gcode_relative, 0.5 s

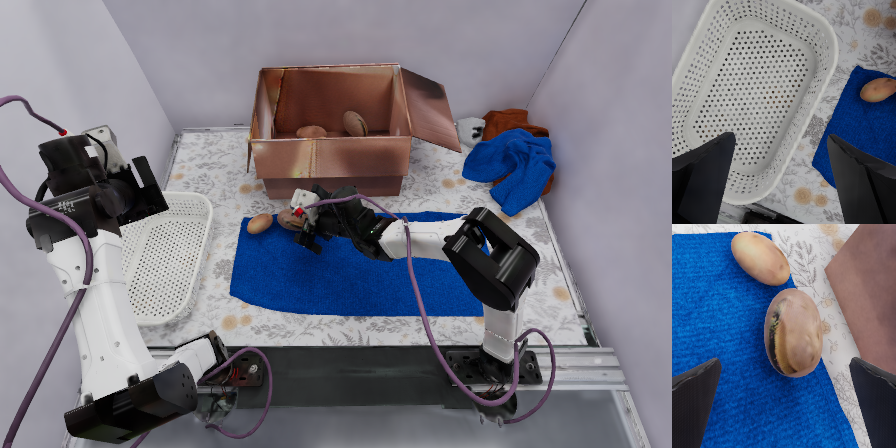R 335 117 99, 41 83 -38, 90 -31 30, 92. L 249 411 303, 68 29 -68, 39 -92 0, 69. Camera -126 23 852, 51 2 -86, 0 -100 -2

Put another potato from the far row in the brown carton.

T1 G91 G1 X21.8 Y22.9 Z-44.6 A-0.4 B0.1 C0.2 S92.1
T2 G91 G1 X0.0 Y0.0 Z0.0 A0.0 B0.0 C0.0 S69.4
